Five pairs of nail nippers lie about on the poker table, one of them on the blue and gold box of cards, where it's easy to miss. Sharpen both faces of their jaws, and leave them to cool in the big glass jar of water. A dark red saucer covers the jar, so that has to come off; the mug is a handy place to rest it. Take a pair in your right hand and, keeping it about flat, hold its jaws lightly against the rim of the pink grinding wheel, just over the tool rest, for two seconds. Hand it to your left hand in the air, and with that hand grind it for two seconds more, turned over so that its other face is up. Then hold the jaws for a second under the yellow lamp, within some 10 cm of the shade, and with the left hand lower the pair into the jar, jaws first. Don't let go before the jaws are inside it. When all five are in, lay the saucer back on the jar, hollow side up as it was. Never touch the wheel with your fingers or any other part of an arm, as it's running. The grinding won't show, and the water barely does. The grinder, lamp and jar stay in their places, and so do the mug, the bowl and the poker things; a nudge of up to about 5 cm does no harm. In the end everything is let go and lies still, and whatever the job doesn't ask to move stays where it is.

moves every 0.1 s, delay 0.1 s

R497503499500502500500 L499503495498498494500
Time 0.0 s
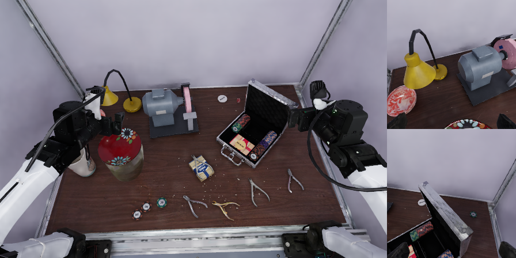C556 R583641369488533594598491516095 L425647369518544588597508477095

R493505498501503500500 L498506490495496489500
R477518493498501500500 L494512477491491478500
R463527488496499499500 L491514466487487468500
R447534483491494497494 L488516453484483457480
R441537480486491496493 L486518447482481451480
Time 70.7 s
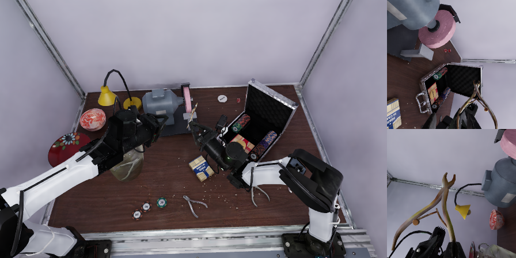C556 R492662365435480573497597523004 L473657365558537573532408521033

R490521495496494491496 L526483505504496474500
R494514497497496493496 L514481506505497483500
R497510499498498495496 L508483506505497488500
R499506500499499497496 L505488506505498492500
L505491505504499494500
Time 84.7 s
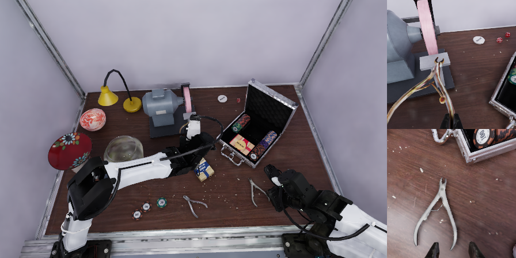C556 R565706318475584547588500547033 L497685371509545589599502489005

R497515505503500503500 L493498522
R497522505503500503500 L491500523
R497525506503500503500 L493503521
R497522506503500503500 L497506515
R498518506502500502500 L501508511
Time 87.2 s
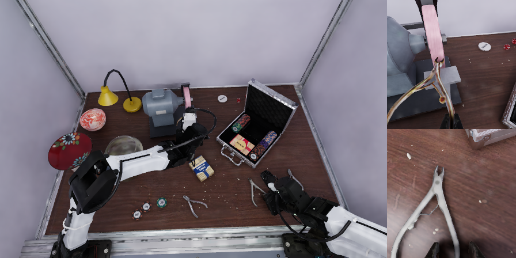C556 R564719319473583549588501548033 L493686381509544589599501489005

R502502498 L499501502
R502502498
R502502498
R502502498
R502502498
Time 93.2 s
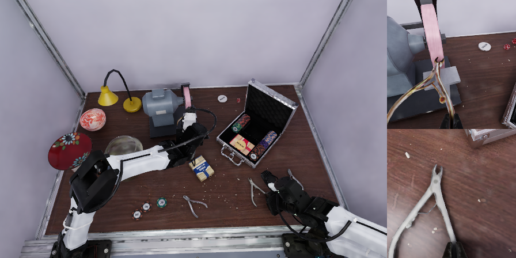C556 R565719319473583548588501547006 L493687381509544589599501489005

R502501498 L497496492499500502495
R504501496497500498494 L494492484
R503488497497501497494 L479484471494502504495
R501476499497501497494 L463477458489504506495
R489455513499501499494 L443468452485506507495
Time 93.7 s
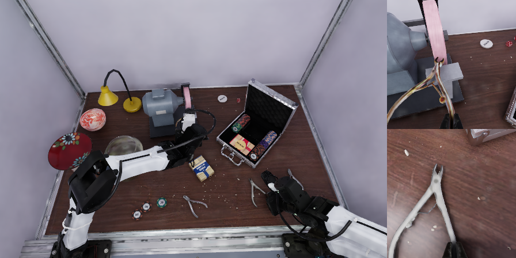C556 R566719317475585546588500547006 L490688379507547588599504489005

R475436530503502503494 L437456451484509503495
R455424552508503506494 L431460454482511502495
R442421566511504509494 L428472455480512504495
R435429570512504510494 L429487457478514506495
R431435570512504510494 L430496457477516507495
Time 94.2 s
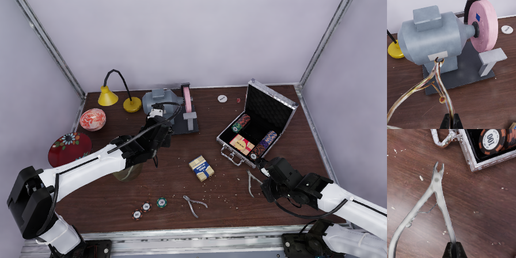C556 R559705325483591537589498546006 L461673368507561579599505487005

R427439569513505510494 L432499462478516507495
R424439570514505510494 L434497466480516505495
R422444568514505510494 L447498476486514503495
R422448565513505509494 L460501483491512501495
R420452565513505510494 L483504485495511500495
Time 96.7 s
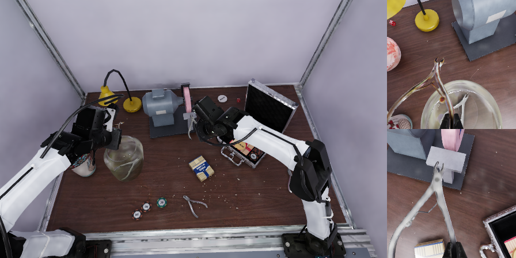C556 R504684372477584549591501541006 L426670360511577562597506476005

R501505497
R502508497 L500498501
R502508498 L500498501
R502508498 L500498501
R501506498 L500498501
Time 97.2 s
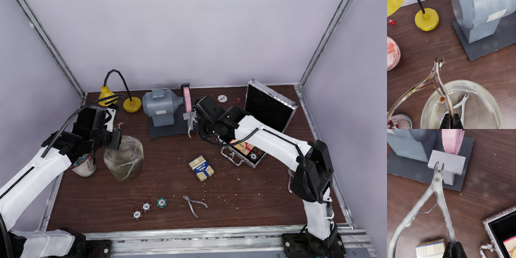C556 R504683372477584549591501541006 L426670360511578562597506476005

R501505498
R501505499 L500498501
R501504499 L500498501
R500504499
R500503499
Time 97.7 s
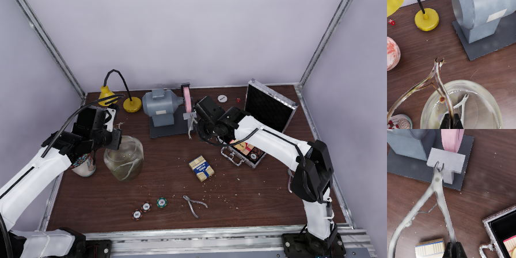C556 R505683372477584549591501541006 L426670360511578562597506476005

R500503499
R501503500
R500503500
R500503500
R499502500
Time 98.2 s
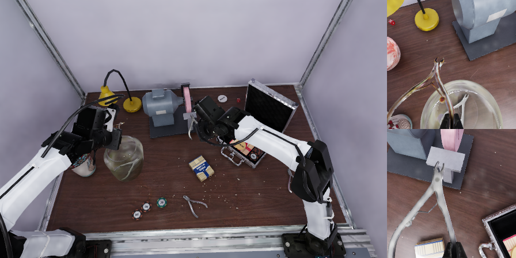C556 R505683372477584549591501541006 L426670360511578562597506476005

R499502500
R499502500
R499502500
R499502501 L497500504501502500495
R499502501 L495500508
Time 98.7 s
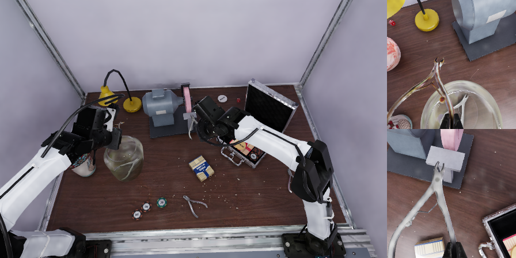C556 R505683372477585548591501541006 L426670360511577562597506476005

L485501519501503500495
L476501530501503500495
L467502538
R500498500 L466502540502503500495
R500499500499500500494 L473502533502503500495
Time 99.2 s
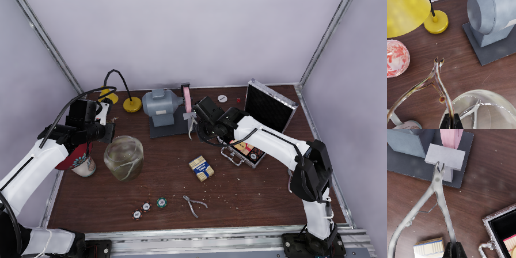C556 R505684372478585548591500541006 L417671368510578562597506477005

R500499501 L479501527502503499495
R497501507498500499494 L490499517502503499495
R493501513497500499494 L496498510502503499495
R492502519 L500498505502502499495
R494504520497499499494 L501498503
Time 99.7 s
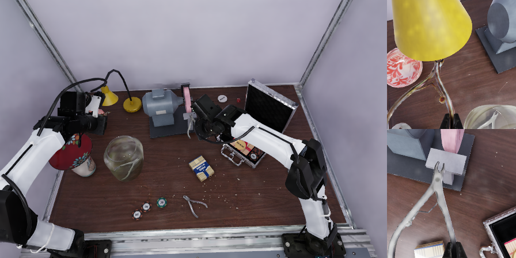C556 R503685374478585547591500541006 L409672375510578562597506476005

R498505514498499498494 L500498503
R498503509 L500499503
R499501505 L500499503
R499499505 L499499502
R499499506
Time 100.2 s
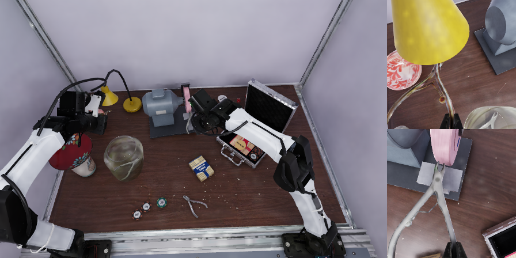C556 R502687381480586546592500539006 L410671376511577563597506475005

R498501505
R499502505 L500502499
R499501506 L500503499499501500495
R499500505 L499503493497502501495
R499499505 L498503488495503502495
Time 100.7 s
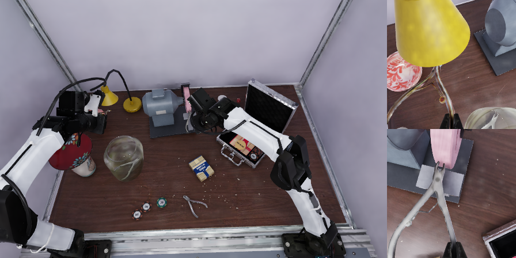C556 R501688382481587545592499540006 L410671376512577563597506475005

R500498505 L496500470490506505495
R500497505 L495497454485508507495
R501497505 L498488433481512509495
R502497505 L500478418479514511495
R503497505 L506472409478515512495
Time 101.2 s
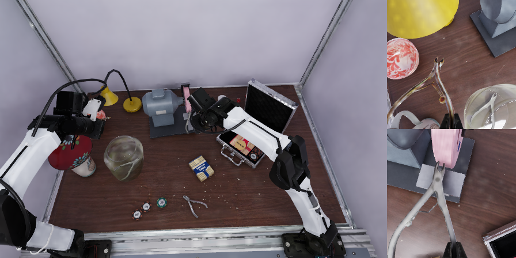C556 R501688382480587545591500541006 L409671367511584553594508467005

R503497505 L511474405476516513495
R503497504 L519478412476516513495
R503497504 L521481420477514514495
R502497504 L522492447483509512495
R502497504 L522504471487504510495
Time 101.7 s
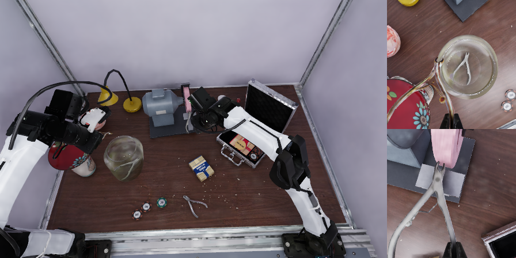C556 R502688382480587544591500542006 L419657344513592536584510446005

R502497504 L514525490487499511495
R502497504 L508537500486497512495
R502497504 L505543504485496514495
R502497503 L506545505485497514495
R501495503 L506544505486497514495
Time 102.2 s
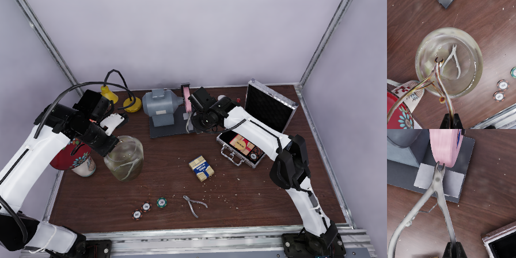C556 R502689382480588544591500542006 L427665343505597522580509441005

R501494503 L506540505487498513495
R500492503502501502494 L503526501491498511495
R500492503502501502494 L501516499494498508495
R500492502502501502494 L498505496497498506495
R500492502502501502494 L496499494499498505495
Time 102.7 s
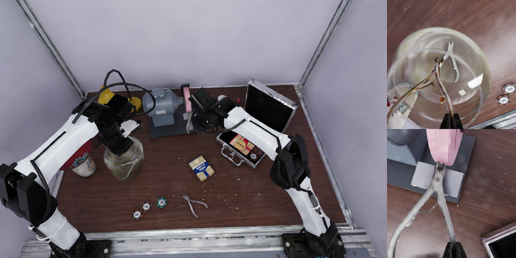C556 R502690383480588544591500542006 L430679347496600508579508440005

R500492502 L496498493499499505495
R500492502 L496498493499499505495
R500492502 L496499492498499505495
R499493502 L496499492498499505495
R499493502 L496499492498499504495
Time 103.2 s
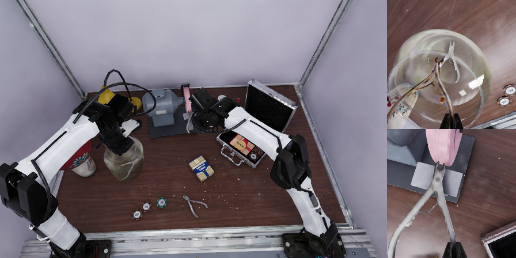C556 R502689383480588544591500542006 L430679347495599510580510440005

R499495502 L495500492498499503495
R499497502 L495500494498499503495
R499498502 L496500495
R499499502 L498500496
R499499502 L499500498
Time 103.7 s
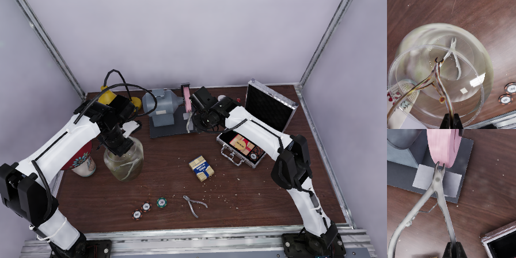C556 R502688383479587544591500542006 L429679346492599509580512441005

R499499502
R499499502
R499499502
R499499501
R499499501
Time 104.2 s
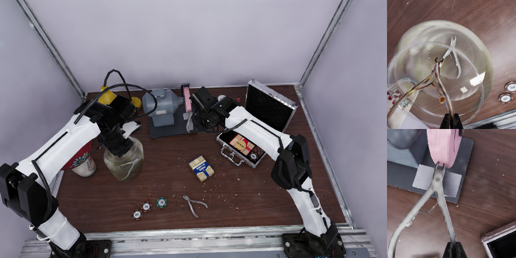C556 R502688383479587544591500542006 L429679346491599508580512441005

R499499501
R499499501
R499499501
hold
hold
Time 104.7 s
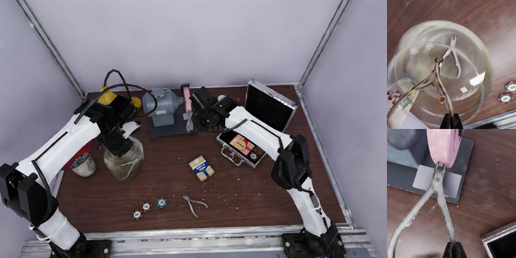C556 R502688383479587545591500542006 L429679346491599508580512441005

hold
hold
hold
hold
hold
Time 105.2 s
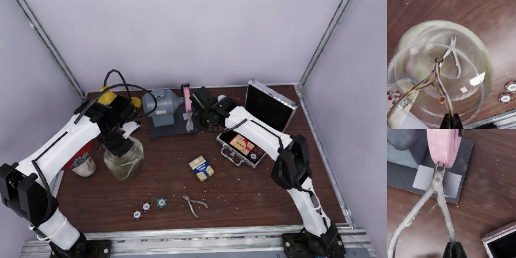C556 R502688383479587545591500541006 L429679346491599508580512441005

hold
hold
hold
hold
hold
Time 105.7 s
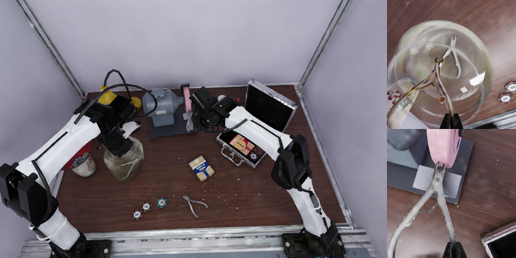C556 R502688383479587545591500541006 L429679346491599508580512441005

R494495501502502507494 L500500500500500500519
R489490501503503515494 L500500499500500500519
R487483494502507528494 L500500499500500500517
R485474488502509539494
R485467479500512550494 L500500500
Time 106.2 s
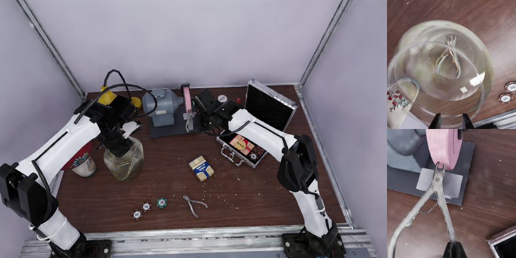C556 R502687382471583549592510537006 L429679346491599508580512441023

R483467470497511555494
R478477459493508556494 L501496501502495497500
R473487455491506556494 L502491502505491494500
R468492456490505555494 L504478504511482488500
R465492455491504555494 L508465506517474482500
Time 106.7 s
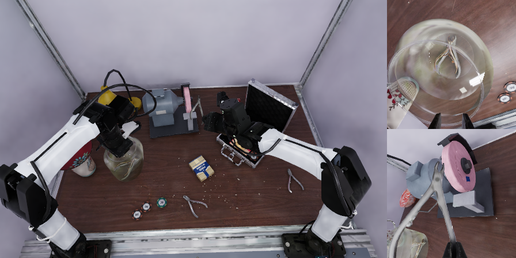C556 R504671376441547565573566519006 L429678345492599509582512443023

R462491458491503555494 L514452513523466473500
R464490461492504554494 L519445519526461468500
R467496467492504546494 L530447526525460461500
R469507473492503537494 L539450533524460457500
R472529480491500520494 L550459538520463452507
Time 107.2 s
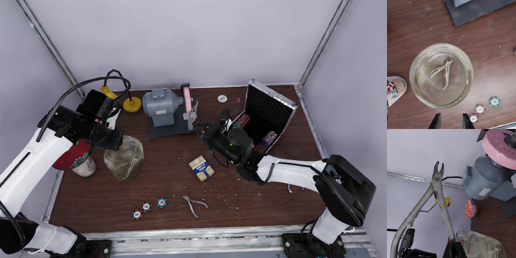C556 R495659364430501571514598513006 L432660347512592537598496479023

R476547484489498506494 L559463542519466448507
R481550488490496496494 L564468543517469444508
R483549489491495491494 L566469543516471441500
R482552489491493488494 L567469540514475438500
R481556489491493485494 L567467538513478435500
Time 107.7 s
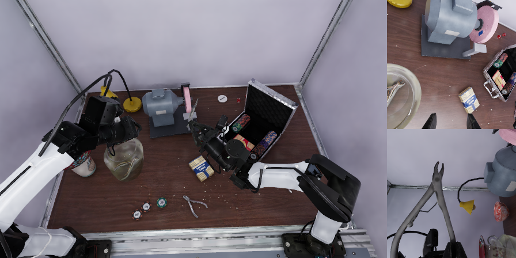C556 R492655361435485575490599512006 L449655356535571561585449511033

R480558489491492484494 L567467533511482434500
R480559489491492483494 L566465528509485433500
R481556490491492484494 L562468521507489438500
R486544492493494486494 L557475516505492444500
R492527495495496490494 L543484510503495459500
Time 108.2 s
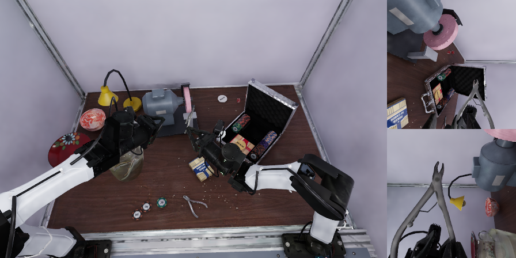C556 R489664360432492573496600507006 L470656363556538574535409521033

R497514498498498493494 L531487506503497471500
R499507499499499496494 L517483506504497480500
R500503500 L510482507505497486500
L507486508504498490500
R501498501 L506491507504498493500
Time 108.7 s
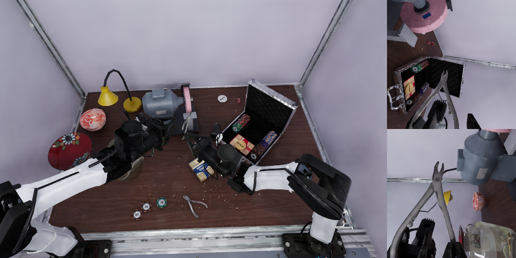C556 R488669358429500571503600503006 L478655363562523575510403522033

R501497501 L506494506503499495500
R502497501 L505495506503499496500
R502497501 L505496505502499497500
R501497501 L503494503502499497500
R501497501 L502492502502500497500
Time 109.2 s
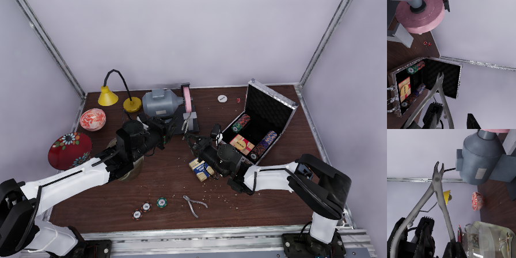C556 R488670358429500571504600503006 L479655364562521576507402521033

R501496501 L501492501502500498500
R501496501 L500495501
R501497501 L500498500
R501497501
R501497501
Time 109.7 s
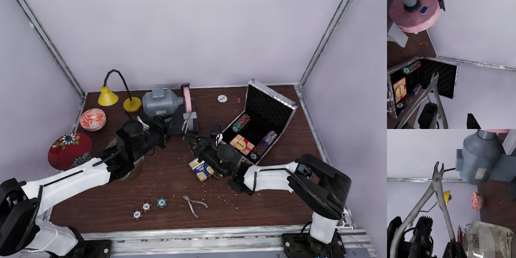C556 R488670358429500571504600503006 L480654365562518576505402519033

R500497501
R501497501
R500498500
R501498501
R500499501
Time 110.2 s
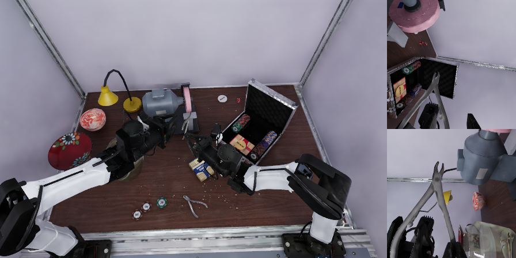C556 R488669358429499571503600504006 L480654365562518576505402519033

R500499500
hold
L502498500501499500500
L504498500
L512498498502498499500
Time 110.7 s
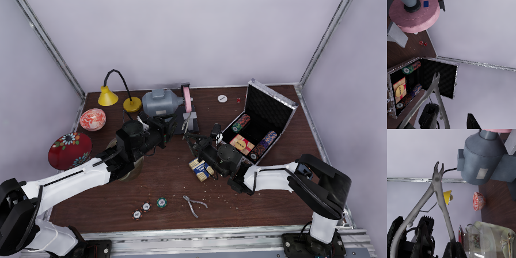C556 R488669358429499571503600504006 L480654364562518577505402519033

L519499496502498499500
L523500493
L523500492
L516497495502499498500
L511495498502499498500
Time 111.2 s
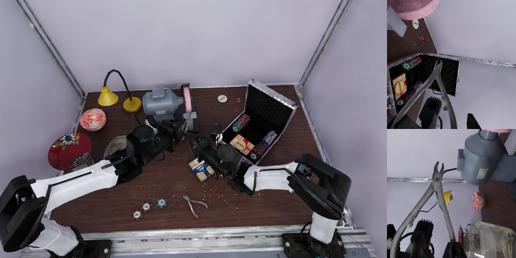C556 R488669358429499571503600504006 L487655361562518576507402518033

L505495501502499498500
L502495502
L502496502501499498467
L502496502501499498467
L502496502501499498481
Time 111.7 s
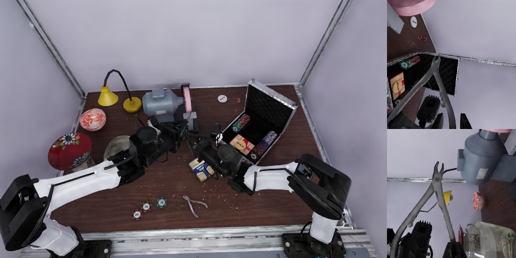C556 R488669358429499571503600504006 L489655361561517577506402517014

L503497501501500498493
L503497501501500498493
L502498501501500499493
L502498500
L501498500
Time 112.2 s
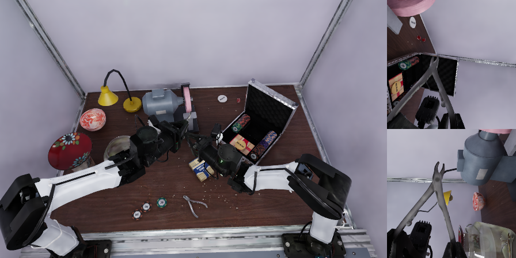C556 R488669359429499571503600504006 L489654361561517577506402517008

L501497500
L501497500
L501497500
L501498499
L501498499
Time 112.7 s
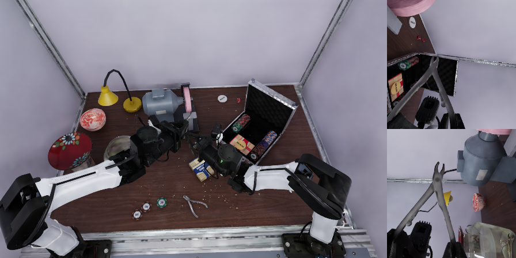C556 R488669359430499571503600504006 L489654361561517577505402517008

L500498499
hold
L500498499
hold
hold
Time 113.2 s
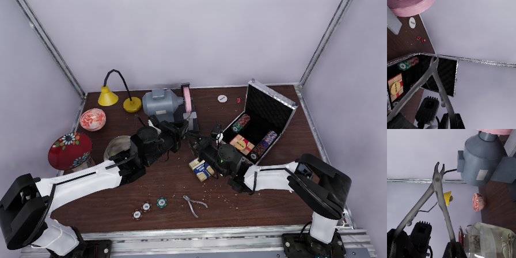C556 R488669359430499571503600504006 L489654361561517578505402517008

hold
hold
hold
hold
hold
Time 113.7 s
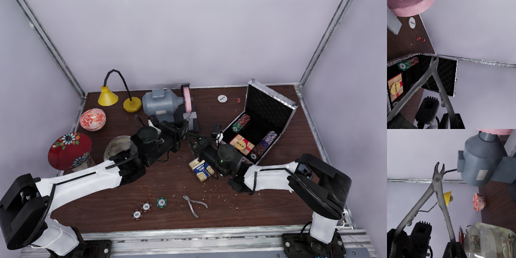C556 R488669359430499571503600504006 L489654361561516578505402517008

hold
hold
hold
hold
hold
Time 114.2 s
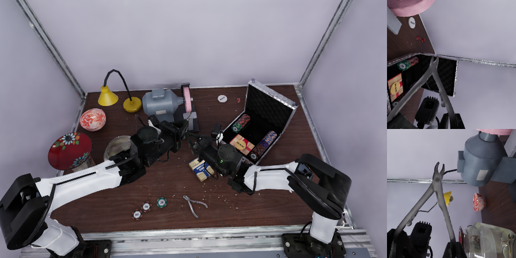C556 R488669359430499571503600504006 L489654361561516578505402517008

hold
hold
hold
R500500500500500500530
R500500500500500500530
